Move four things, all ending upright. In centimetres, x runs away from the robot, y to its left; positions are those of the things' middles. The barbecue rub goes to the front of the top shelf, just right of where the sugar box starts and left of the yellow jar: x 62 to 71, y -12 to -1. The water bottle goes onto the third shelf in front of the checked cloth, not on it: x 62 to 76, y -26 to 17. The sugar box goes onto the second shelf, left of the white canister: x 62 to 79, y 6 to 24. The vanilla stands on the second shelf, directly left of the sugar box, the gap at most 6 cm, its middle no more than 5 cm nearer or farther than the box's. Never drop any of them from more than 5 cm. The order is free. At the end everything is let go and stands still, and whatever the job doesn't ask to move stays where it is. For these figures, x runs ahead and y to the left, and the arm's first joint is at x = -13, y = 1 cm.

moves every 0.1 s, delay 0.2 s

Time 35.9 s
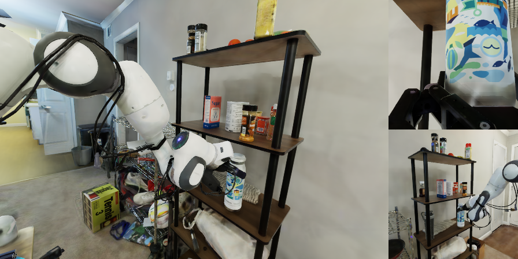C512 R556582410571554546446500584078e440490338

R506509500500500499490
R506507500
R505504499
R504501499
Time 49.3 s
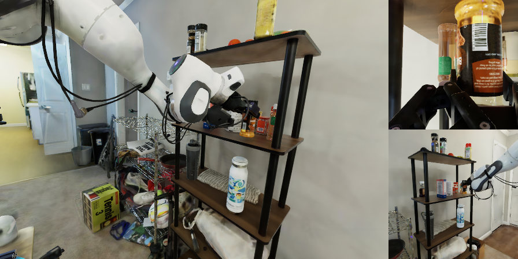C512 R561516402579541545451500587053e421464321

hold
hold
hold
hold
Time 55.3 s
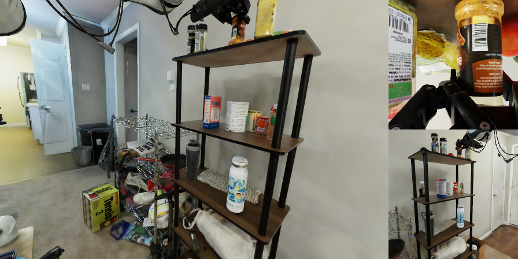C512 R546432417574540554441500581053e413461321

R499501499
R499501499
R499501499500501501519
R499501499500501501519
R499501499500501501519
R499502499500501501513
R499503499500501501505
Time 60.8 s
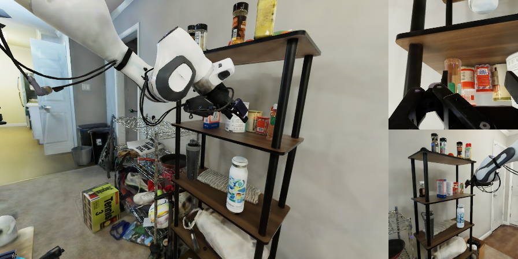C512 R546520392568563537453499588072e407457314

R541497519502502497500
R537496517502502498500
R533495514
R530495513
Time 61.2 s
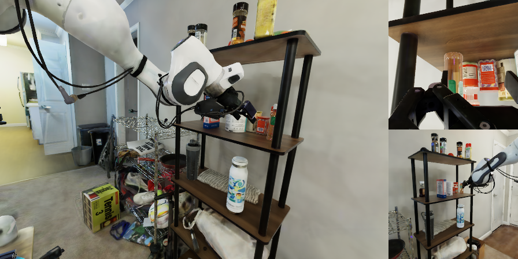C512 R555521397570562537454499589072e414461319

R527495512
R525495511
R524496510
R524496510501502499500
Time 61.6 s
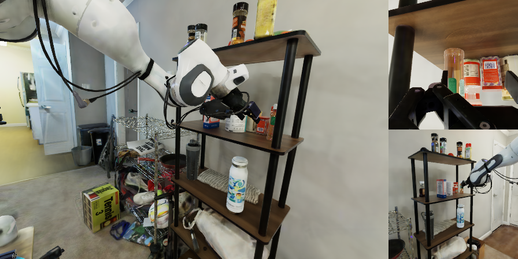C512 R559521399570561536454500589072e418463322

R523496510
R521496509
R517496509
R515496508
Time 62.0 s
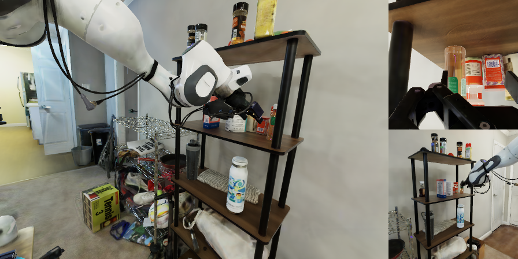C512 R562521400571561535455500590072e420464323

R513496507
R512495506
R512495505
R510496505
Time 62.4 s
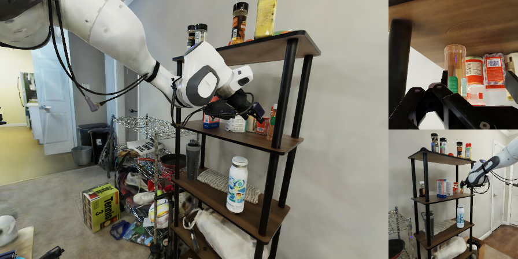C512 R564521401571561535456500590072e421465324

R508497504
R505498503
R502499501
hold
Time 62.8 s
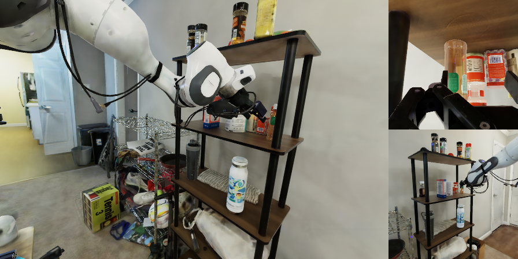C512 R566520402572560535456500590072e422467325

R499500499
R498500498
R498500498
R498500499
R498500499
R498500499
R498500499
R498500499
R509501502501504499500
R521502506502508498500
R533503511501510496500
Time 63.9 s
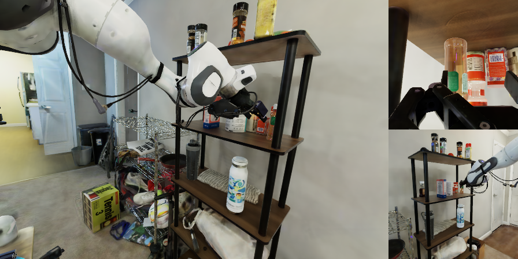C512 R567520402572560535457499590072e423468326

R541504517501509495500
R537504517500507494500
R536504516499504495500
R533502513499503495500
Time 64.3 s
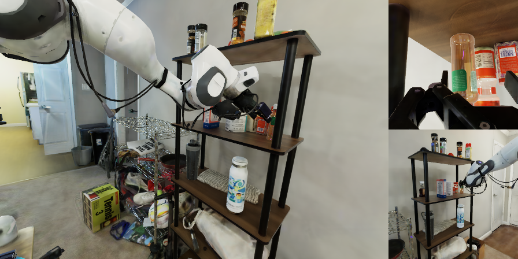C512 R573521403575559530465497594072e425471330

R530500511499502496500
R526499509499501496500
R524499506499501497500
R521500505
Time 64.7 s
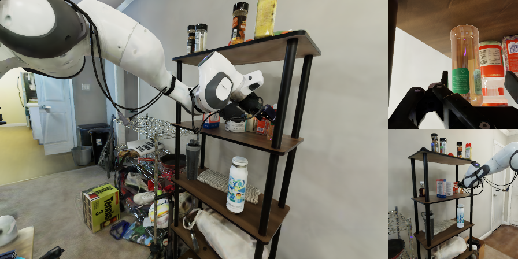C512 R580522406578556528468498595072e430477335

R519500505
R518500505
R517501505
R516501506
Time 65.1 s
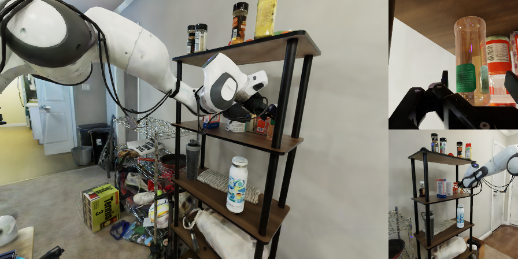C512 R584522406579556526469499595072e433481336

R513501506
R510502506
R507502506
R505502506
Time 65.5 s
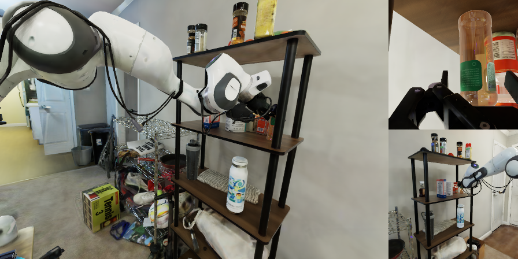C512 R587521405579555526470499595072e435483336

R504502506
R504501506
R504502504
R504501503
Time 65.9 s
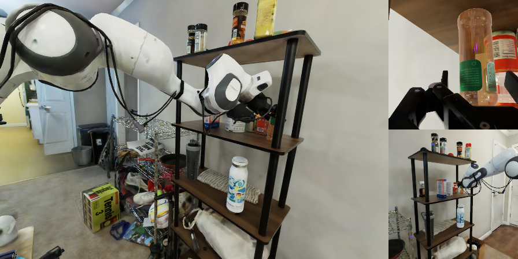C512 R588521406579555526470499595072e436484337

R502501501
hold
hold
hold
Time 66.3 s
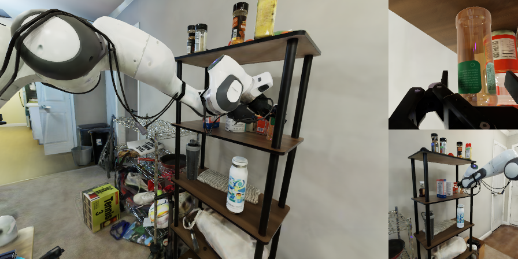C512 R589522407579555527469498595072e437485337

hold
hold
hold
R499500500500500500460
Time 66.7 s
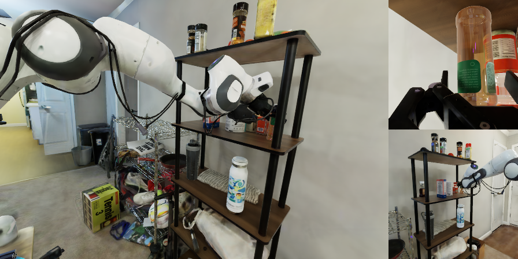C512 R589522407579555527469499595072e437485337

R499500500500500500460
R499500500500500500460
R499500500500500500460
R499500500500500500460
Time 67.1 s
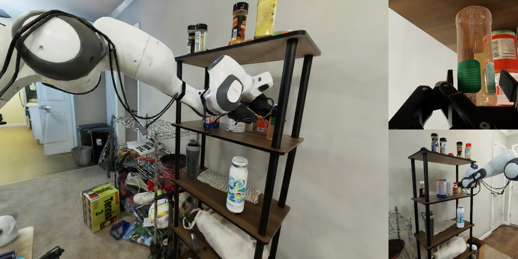C512 R589522407579555527469499595056e437485337

R499500500500500500460
R499500499500500500460
R499500499500500500460
hold
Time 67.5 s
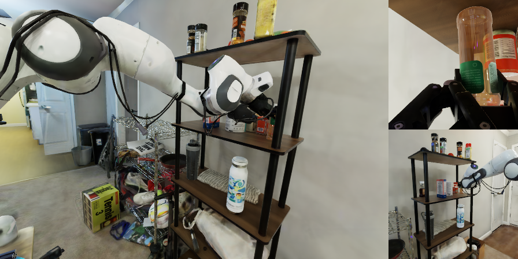C512 R589522407579555527469499595043e437485337

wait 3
R498491499
R497482499
R497482499
R497486499
R498492500
R498497500
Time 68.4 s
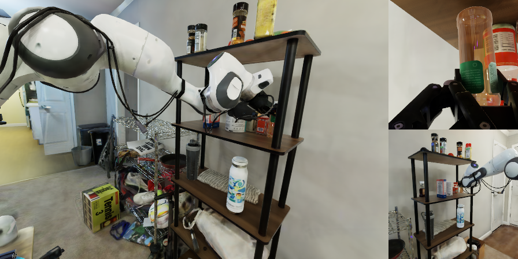C512 R589519407580554527468499595043e437484336

hold
hold
hold
R499498501
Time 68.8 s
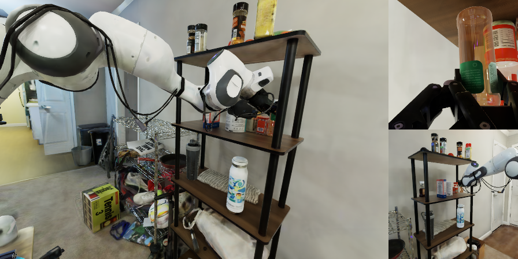C512 R589518407580554527469499595043e436484336

hold
hold
hold
hold
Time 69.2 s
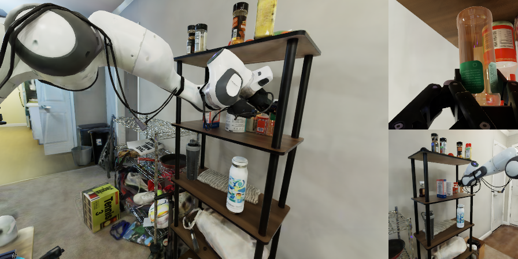C512 R588517407579555527468499595043e436483336

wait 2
R487500501499497500490
R473499503499495500490
R459499504499493501490
R448498503500492501490
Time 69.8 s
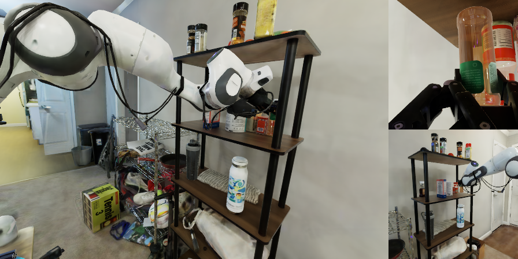C512 R587517407579555527468500595043e435482336

R442499502500491500490
R453501498500493500490
R452503499500493500490
R451503501499492500490
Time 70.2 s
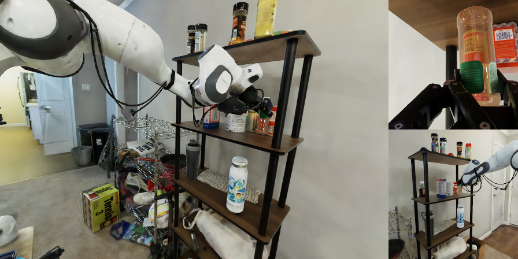C512 R577516411576556533461500592043e429476333

R447503504499491499490
R458502502500493499490
R457502503500493499490
R456502505500493498490
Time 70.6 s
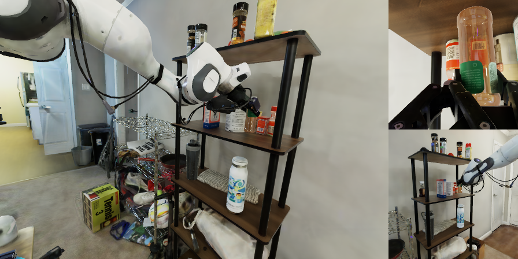C512 R565516413572558538454500589043e423469330

R452502508500492498490
R462502505500494498490
R460501505500494498490
R459500505500493498490
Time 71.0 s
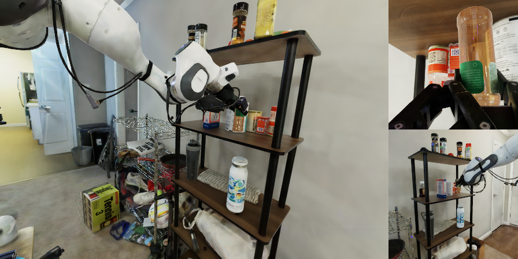C512 R553516418569558543448500585043e418465326

R454500508501492498490
R463500504501494498490
R463500505501494499490
R462500506501493499490
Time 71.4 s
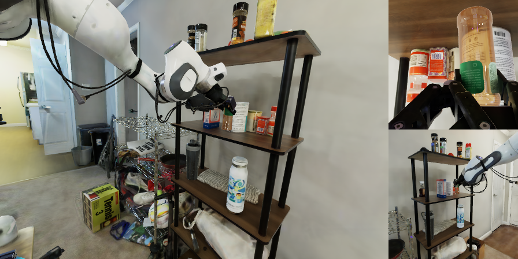C512 R542516422566559547442500581043e413462324

R457500510502492498490
R467500506502494498490
R467501507502495498490
R468501509502495499490
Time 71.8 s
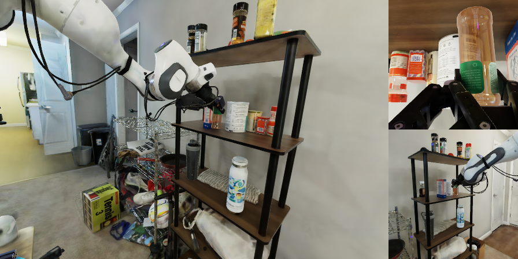C512 R531516427562559552435500576043e409459321

R463500515502494499490
R472499511502495498490
R472499513502495498490
R471499516502495498490
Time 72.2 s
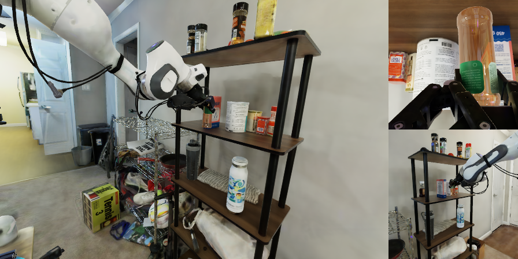C512 R521517433558560556430500572043e406458320

R467500521503494499490
R475499516503496499490
R475499518503495498490
R476499520502495498490
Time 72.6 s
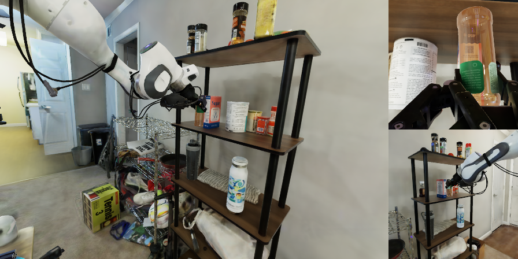C512 R512517440554560559426500567043e404457320

R472499525502495498490
R479499519503496499490
R490500525503497498490
R501500532504498498490
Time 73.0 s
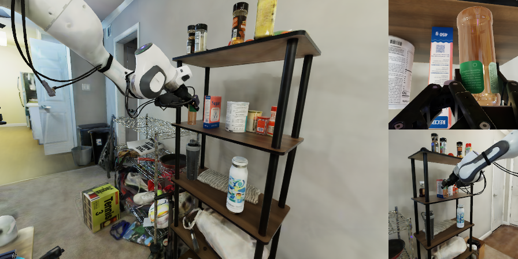C512 R503517447550560563421501562043e403457321

R508500540504498498490
R518501545504499498490
R526503544504500498490
R530503539504501498490
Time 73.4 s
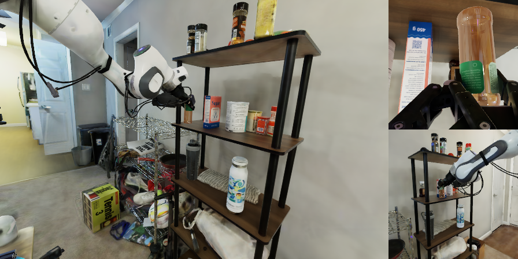C512 R499516454548559565419501558043e404459324

R530503533504502498490
R527502528503502498490
R520501520503503499490
R517504515502503499490
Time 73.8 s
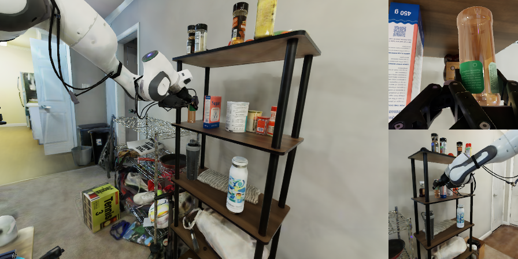C512 R504517464547557567418501557043e409463331

R514507511502503500490
R513509508502503500490
R512510507502503500490
R512509507502503499490
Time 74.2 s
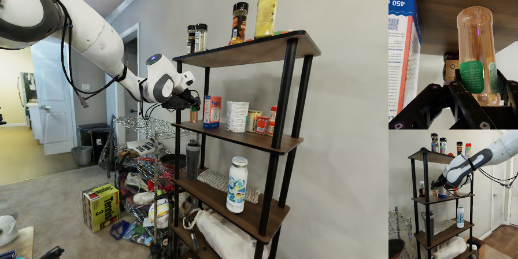C512 R506518468548556567418501557043e412466335

R512509508502502499490
R511507507503502499490
R511505506503502499490
R510502505503502499490
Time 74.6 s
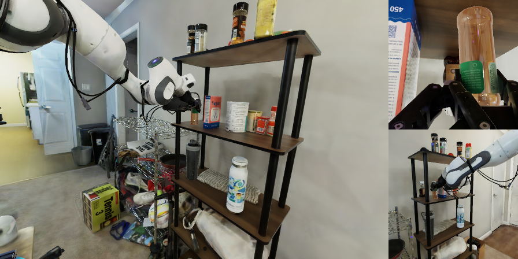C512 R507521469548557567418501558043e413467336

R509500505503502499490
R509501504503502499490
R509501504503502499490
R508501503503502499490
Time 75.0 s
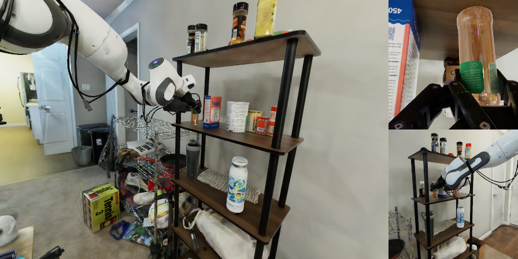C512 R508522469548557567418501558043e413468337

R507501502502502499490
R504501501
R502501500
hold
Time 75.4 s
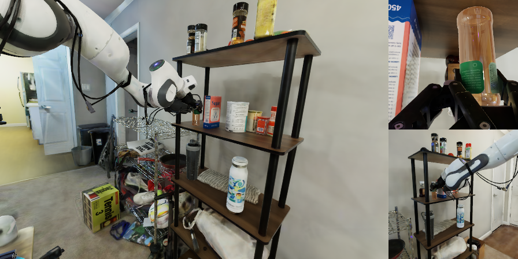C512 R510522470549555567419500559043e414469338

R498501500
R498501500
R498501499
R498501499
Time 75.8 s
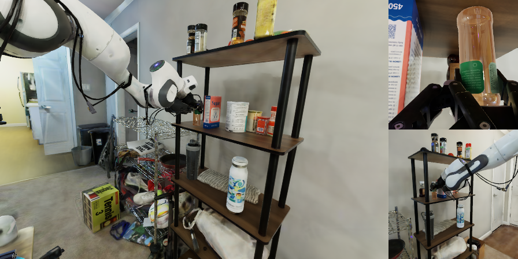C512 R510522470550555567420500559043e414469338

R498501499
R498501499
R498501499
hold
R499501499500500501514
R499501499500500501512
R499501499500500500512
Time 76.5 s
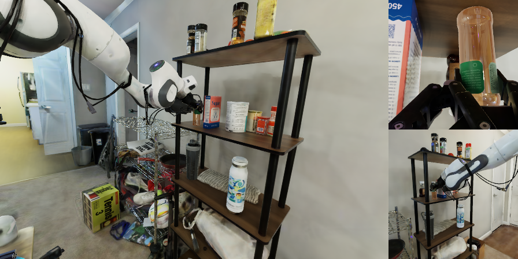C512 R510522470550555567419501559043e414469338

R499500499500500500506
hold
R500499498
R500499498
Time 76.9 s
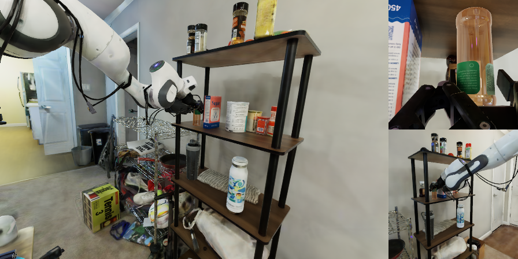C512 R510522470550555567419500559055e414469338

R500499498
R500499498
R500499498
R500499498
R493498489
R486497479
R477493468
R471489460
R468487456
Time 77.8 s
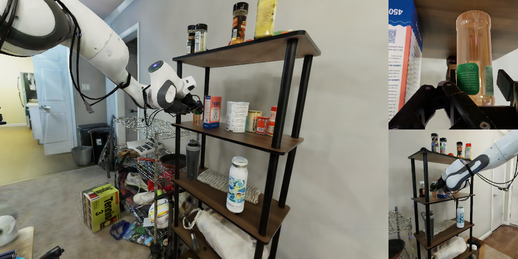C512 R509522468550554567419500559055e413468337

R465475452
R463463450
R467458454
R471458459
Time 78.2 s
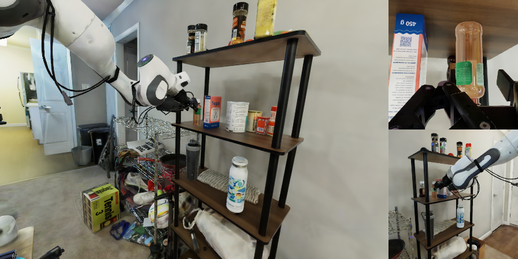C512 R501518459550554568419500559055e406461328

R479474471
R486488482497498501500
R492499492497498501500
R495504498497498501500
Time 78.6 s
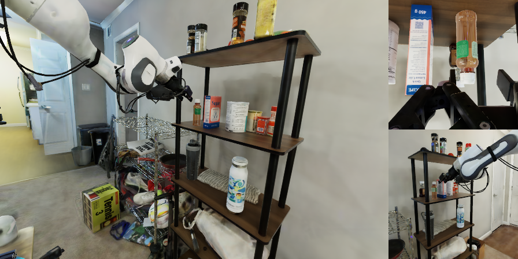C512 R494505448551552568420499560055e397455317

R496505501497498500500
R496503502497498500500
R498500502
hold
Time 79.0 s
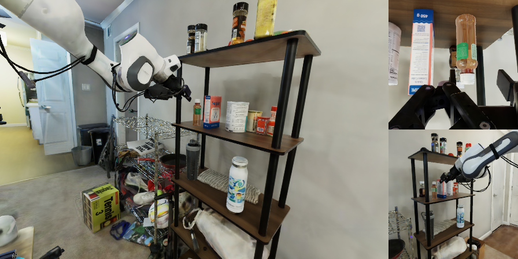C512 R493506447550554568420499560055e396454315

R502497500
R503496500
R503497501
R502497501
